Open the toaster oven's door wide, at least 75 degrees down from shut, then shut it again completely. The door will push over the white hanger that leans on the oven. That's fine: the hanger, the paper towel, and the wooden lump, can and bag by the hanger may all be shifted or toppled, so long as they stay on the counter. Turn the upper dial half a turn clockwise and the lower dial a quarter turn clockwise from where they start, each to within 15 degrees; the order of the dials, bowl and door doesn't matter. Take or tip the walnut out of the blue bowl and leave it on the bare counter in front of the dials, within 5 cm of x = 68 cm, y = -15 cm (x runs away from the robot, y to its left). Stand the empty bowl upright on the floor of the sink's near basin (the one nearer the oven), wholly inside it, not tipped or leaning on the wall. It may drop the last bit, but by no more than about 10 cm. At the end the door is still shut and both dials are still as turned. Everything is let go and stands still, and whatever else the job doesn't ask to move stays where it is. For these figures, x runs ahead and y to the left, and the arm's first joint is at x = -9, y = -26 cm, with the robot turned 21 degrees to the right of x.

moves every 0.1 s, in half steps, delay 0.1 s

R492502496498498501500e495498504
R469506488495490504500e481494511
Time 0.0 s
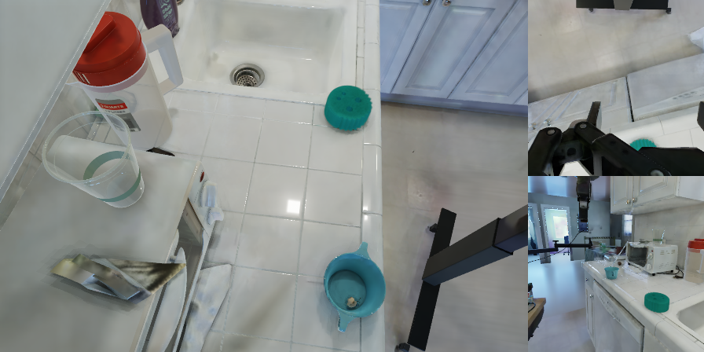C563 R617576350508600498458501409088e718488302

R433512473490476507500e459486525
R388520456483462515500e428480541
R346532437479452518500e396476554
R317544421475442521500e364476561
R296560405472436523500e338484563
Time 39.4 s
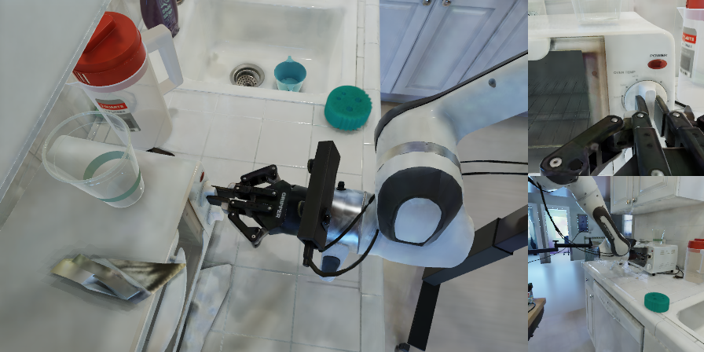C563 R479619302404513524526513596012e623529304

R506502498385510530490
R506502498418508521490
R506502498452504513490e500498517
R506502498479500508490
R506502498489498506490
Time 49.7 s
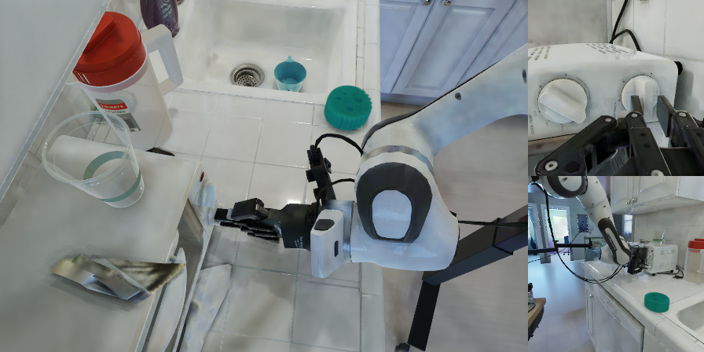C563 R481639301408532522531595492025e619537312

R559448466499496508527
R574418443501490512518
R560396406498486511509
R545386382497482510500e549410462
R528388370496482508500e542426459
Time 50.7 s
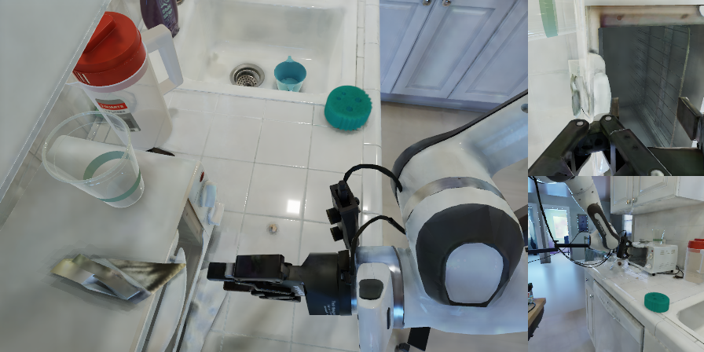C563 R484614270404526509525597493057e626525303

R491464444499490498500
R480466440499490498500
R475466432499488498500
R455484449499490498500
R440504472499494498500
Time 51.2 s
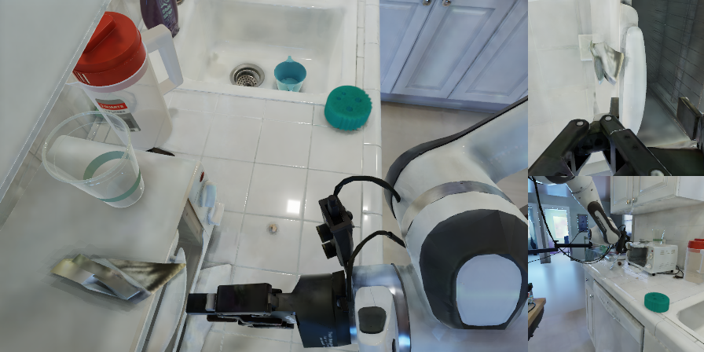C563 R479606260403526502525597494057e625526302

R442516493
R450520502
R467518502
R477512499
R489508496
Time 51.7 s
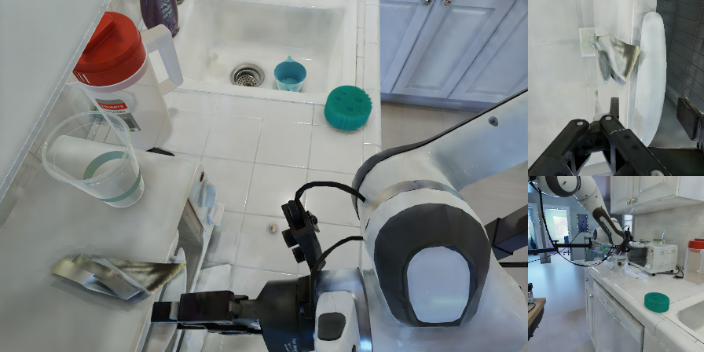C563 R471607259403526501525597494057e621535301

R496506495
R502504496499498498460
R504504495499498498460
R506504495500498497460
R505504496499500498460
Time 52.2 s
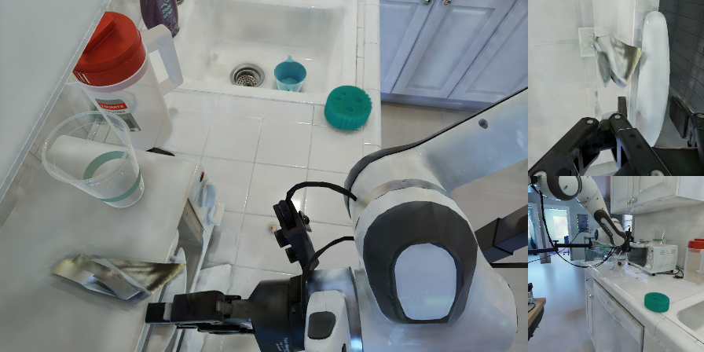C563 R469607258403526501526596494040e620537301

R503502498500500500466
R504502499500500500475
R507496500500500500477
R507496500500500500477
R507496500500500500477
R507496500
R507496500
R507496500
R507496500
R531498495501500504490
R554502492502500506490
R575508487503500510490
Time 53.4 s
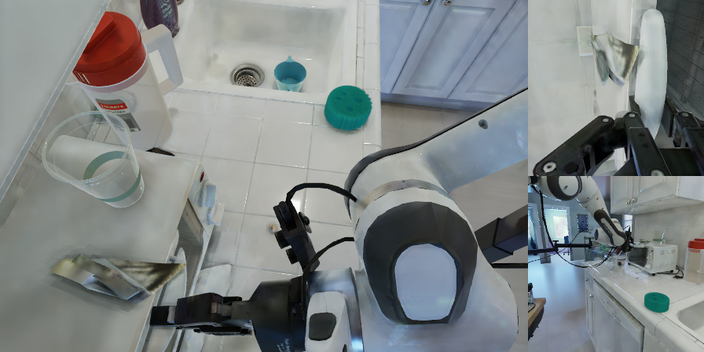C563 R469607258403526500526596494024e621537301

R597516483502500513490
R605524480501498512490
R609530479500496510490
R597530483499494506490
R582526487500494503490
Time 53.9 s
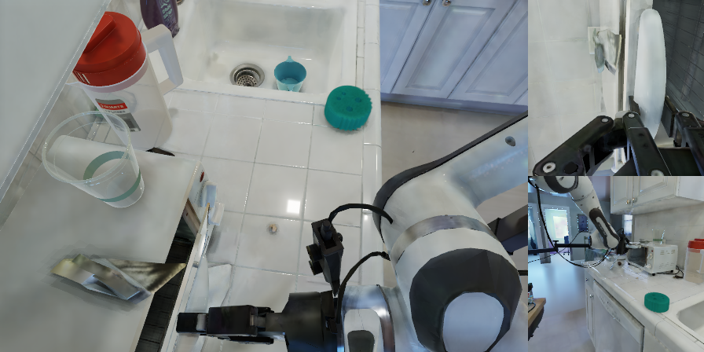C563 R477609257401516503516599496025e623531299

R564522490499494498490
R551516492e522466489
R544514495499494498539e519472489
R539512496497496500539
R536510495497496500539
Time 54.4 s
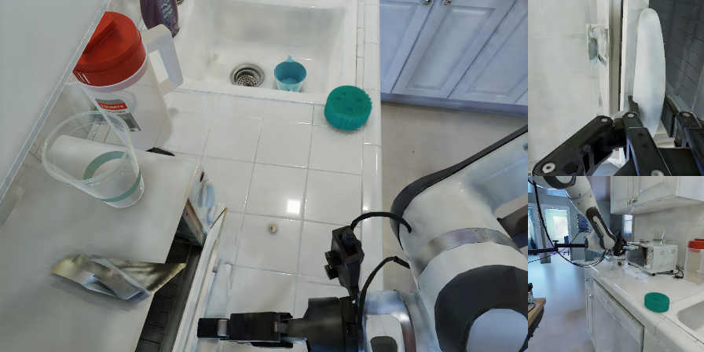C563 R482611255401516503516599497030e625528298

R529502499498496501531
R518494504500498503522
R509490506500500503513
R502492506
hold
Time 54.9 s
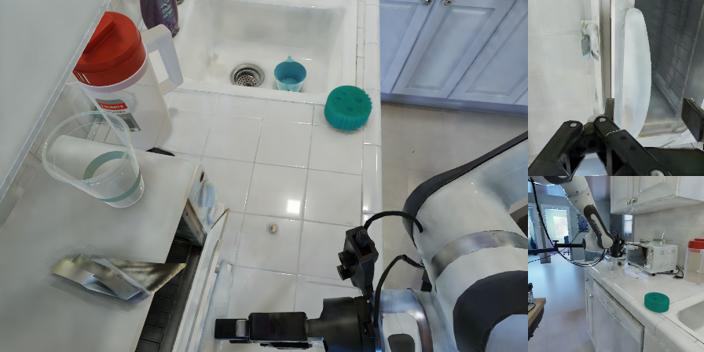C563 R487612255401517501517599496065e627525297

hold
R498504497
R496504495
R496504498
R496504498
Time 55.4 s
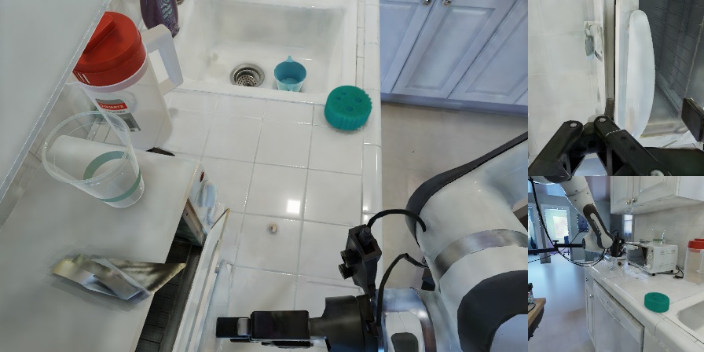C563 R487611255401516501516599496065e627524297

R494504499
R477498502497500490500
R462492503497500482500
R451490504495500476500
R448494506495500469500
R451502504495500466500
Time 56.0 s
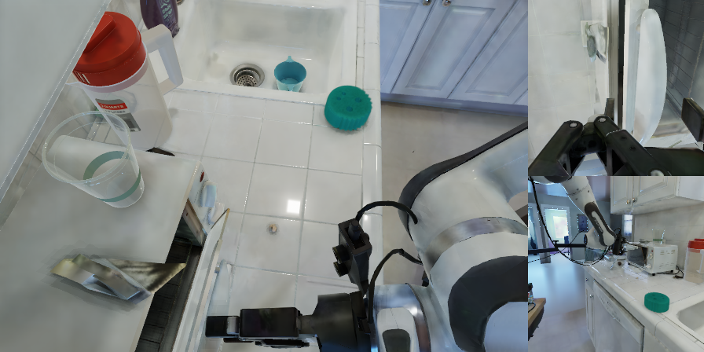C563 R484609255402522500522597494065e627525298

R460510500496500471500
R466518495497498475500
R470524493498498477500
R471528491497498475500
R474520492497498482500
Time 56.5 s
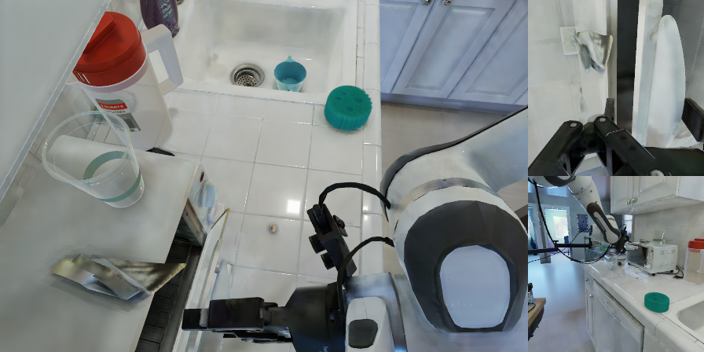C563 R480609257407536501536593491065e625528300

R476518491497496485500
R480520490497494485500
R484518492498494487500
R485512493497496490500
R486508495497496492500
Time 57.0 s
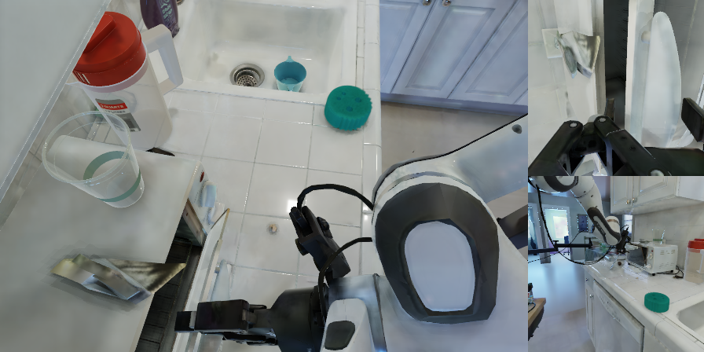C563 R478612256410543501543590490065e623531300

R488504494496496495500
R490504493496494495500
R490502493496494495500
R490502497
R493502498
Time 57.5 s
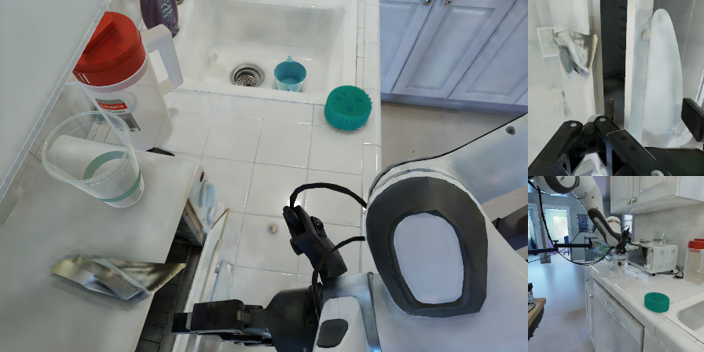C563 R477613256411545499545589489065e622533300

R495502496
R499502496
R501500494
hold
hold
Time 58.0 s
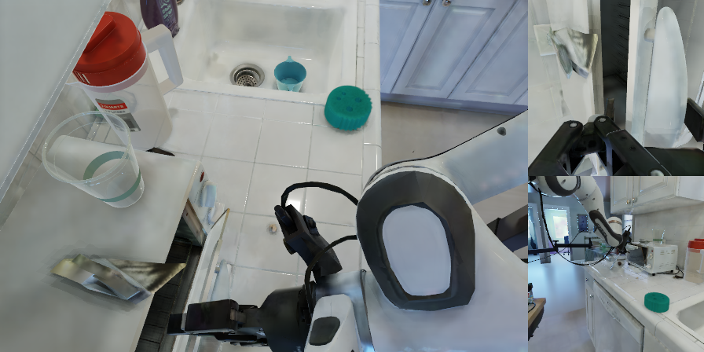C563 R476613255411545498545588490065e621535301

hold
R502500503
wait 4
R504508502
R506518501
R516522498
R526524498
R536520495
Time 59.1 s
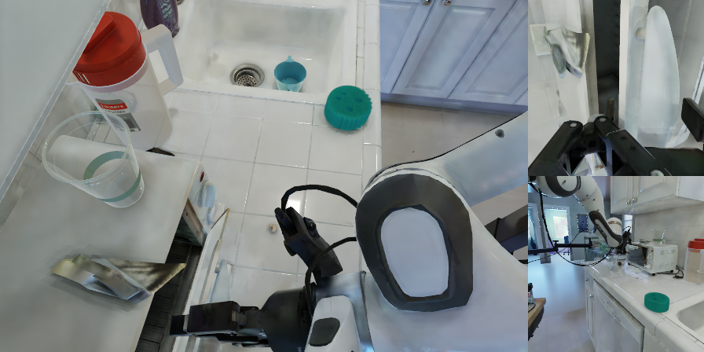C563 R477615255411546498546588490065e621535301

R545516497
R556518498
R564520500
R570522501
R573522501502504503500
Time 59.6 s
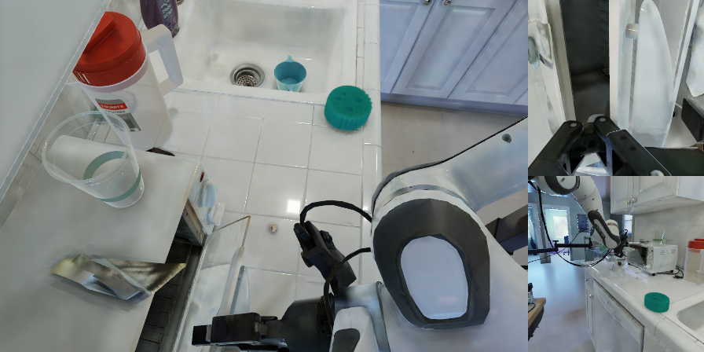C563 R483621253412547497547588490065e622533300

R568528502501504504500
R563530501502504506500
R553534501500504507500
R544536500500504507500
R531518502500502507500
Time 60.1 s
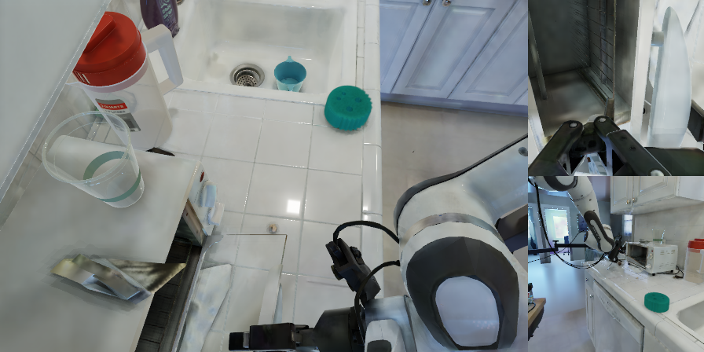C563 R493631251412548498548587491065e624530300

R523516501499502508500
R516512501499502508500
R513514500499502508500
R510516500498500507500
R506514498498500507500
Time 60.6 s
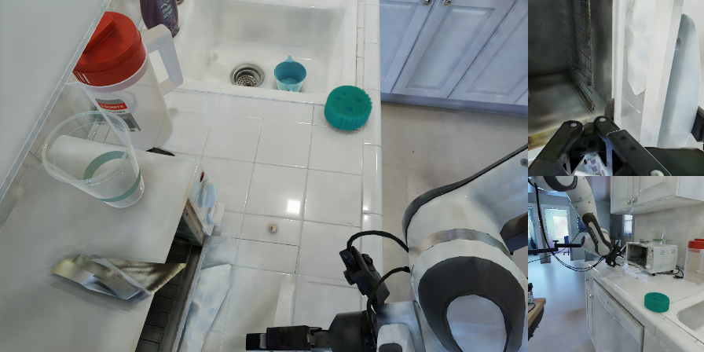C563 R498637252413548499548587491065e624530299

R504510499497500510500
R502506499497500510500
R500500497497500510500
R500500497499502508500
R500500497499502508500
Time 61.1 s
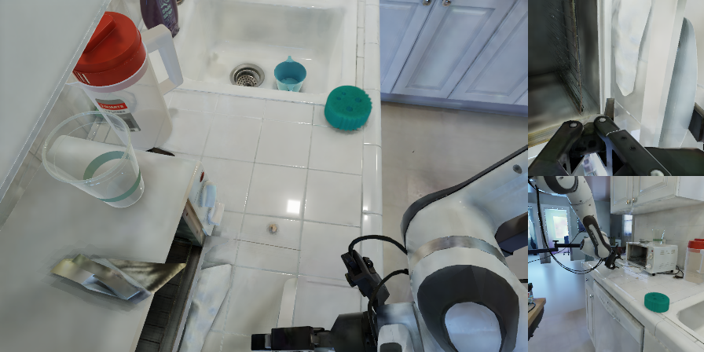C563 R499642252413548499548587491065e623532298

R500498497499500508500
R499494498498500507500
R496490498496500508500
R496486498496500508500
R496486498497500510500
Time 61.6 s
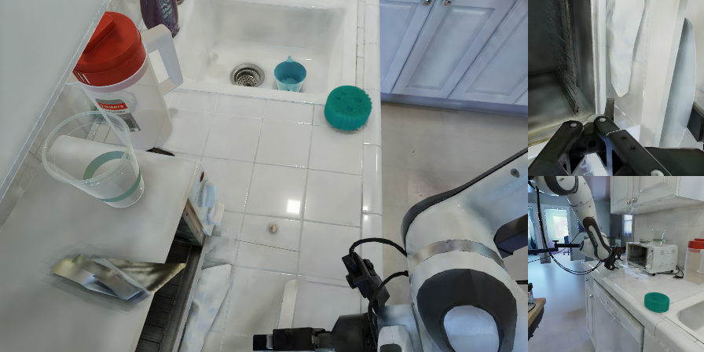C563 R500643252413549499548587491065e623533298

R496486498497500510500
R494486499498502507500
R494486499
R496486498
R496486498
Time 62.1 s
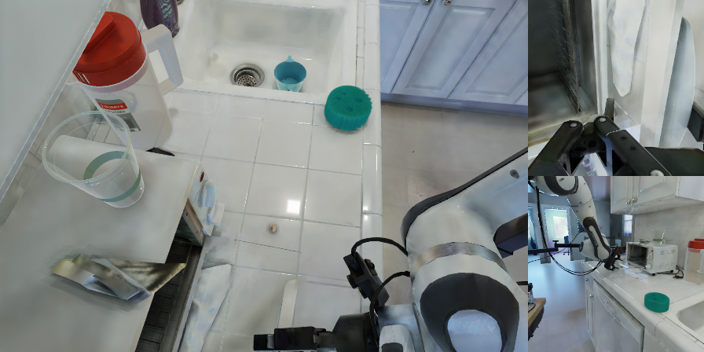C563 R500643251412547499547588490065e623533298

R496486498
R496486498
R496486498
R496486498
R496488501
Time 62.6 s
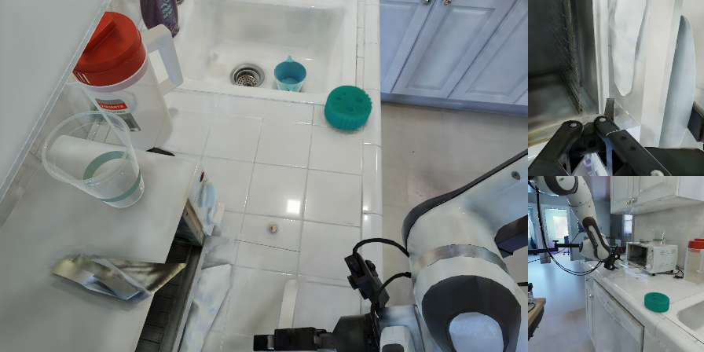C563 R500643251411546499546588489065e623533298

R497492502
R498496504
R499498506
R499502506
R499502506
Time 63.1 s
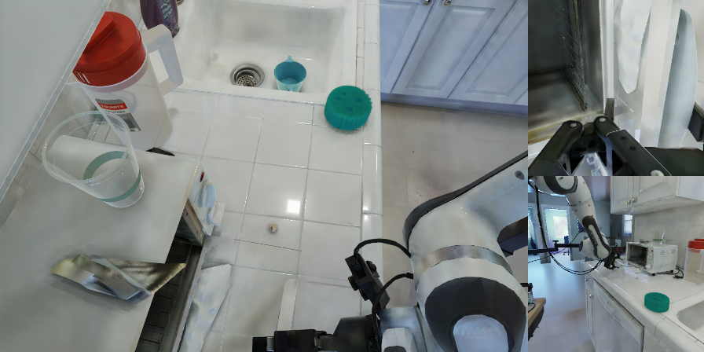C563 R499641251411545499545589490065e623532297

R499502506
R499502506
R499502506
R499502506
R499502506
R499502506
R498488507501500502500
R496472505
R490450507502500506500
R486430508503500508500
R470410510503500510508
R456400510504500512508
R440402512505500514514
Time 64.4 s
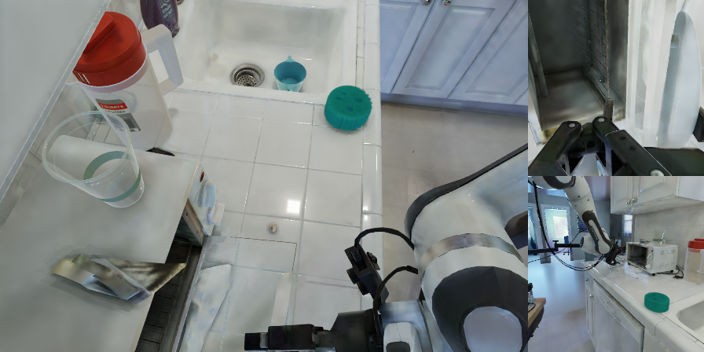C563 R496630252409541499541591489070e625528298

R427410512506500515508
R417424512507500517514
R413440510509498518507
R418458506509498516506
R422474503509496516500
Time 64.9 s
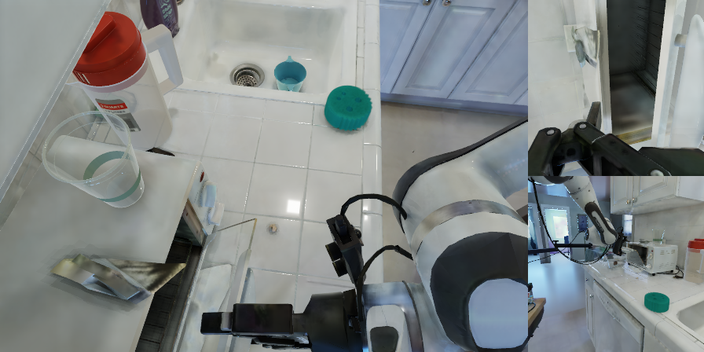C563 R482609256404529501528595491088e626526299

R430494499507496512500
R436506498507496510500
R442516498505498506500
R445524496505498504500
R449530495
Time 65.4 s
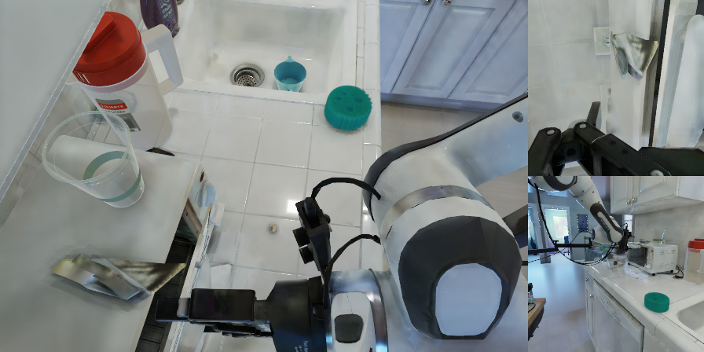C563 R472601258402520502520598493088e623531299

R454534494
R458538494
R464542495
R468544494
R472546493
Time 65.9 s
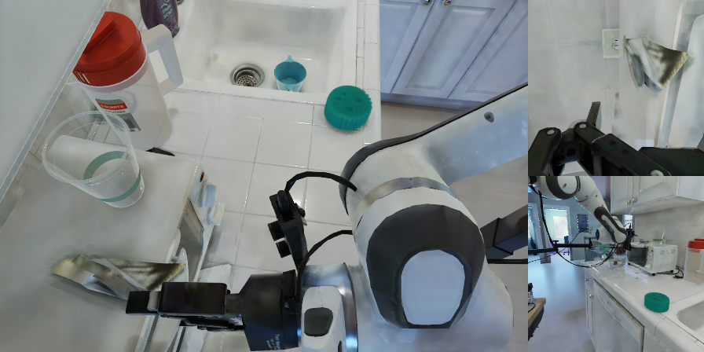C563 R465600260402518502517598494088e621537299

R475548493
R478546494
R482546493
R485546493
R514544492
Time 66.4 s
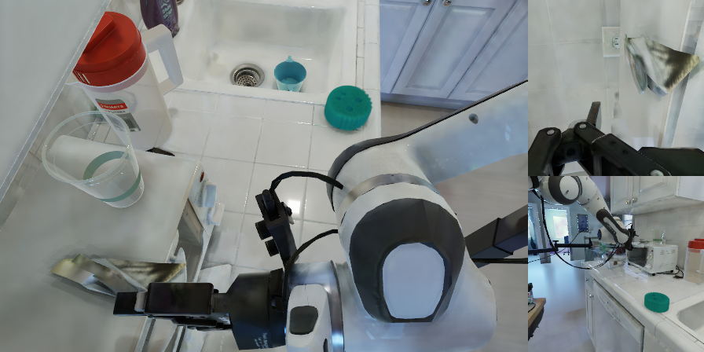C563 R463600259402518500518598495088e619540299

R542544486
R569544482
R588542477
R595540474
R589536476
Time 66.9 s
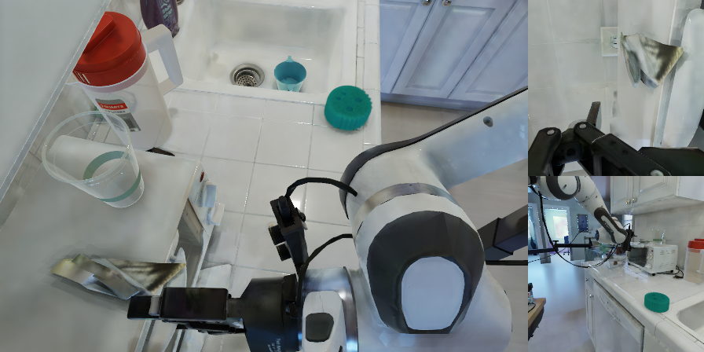C563 R467600258402517501517598495088e621536298

R594518486e541422495
R598502495e550412498
R582504497
R563514498
R548528497
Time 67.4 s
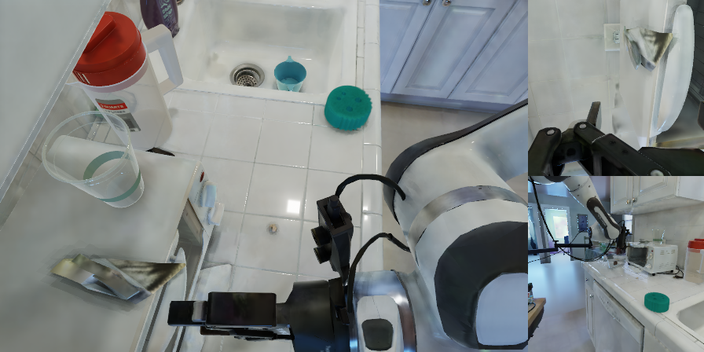C563 R478596257402518501518598495088e627524298

R535540494
R527546490
R524546485
R518536484
R510522487
